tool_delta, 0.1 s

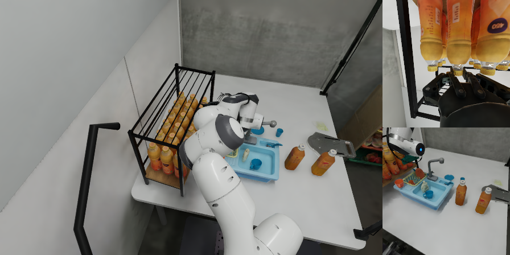R 49 838 873, -86 16 48, -48 0 -88, 32. Camera 1152, 0 76 65, 100 0 0

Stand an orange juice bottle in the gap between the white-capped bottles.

R491501500500498500469
